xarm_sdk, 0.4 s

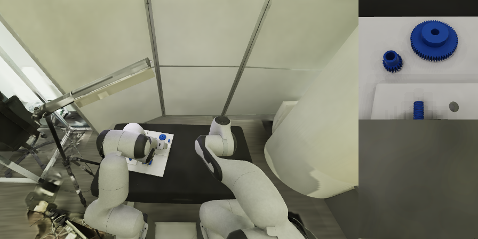R 332 -240 307, 1 0 -100, 2 -100 0, 78. L 540 140 49, 46 -10 -88, -21 -98 0, 11. Camera -121 -32 1116, 66 -2 -75, -3 -100 0
right.set_servo_cartesian([331.8, -239.7, 306.6, 180.0, -0.7, 1.0])
right.set_gripper_position(847)
left.set_servo_cartesian([540.4, 140.2, 48.5, -179.7, -27.8, -12.5])
left.set_gripper_position(125)

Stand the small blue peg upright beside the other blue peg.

right.set_gripper_position(850)
left.set_servo_cartesian([522.7, 177.3, 71.3, -180.9, -6.8, -12.4])
left.set_gripper_position(0)
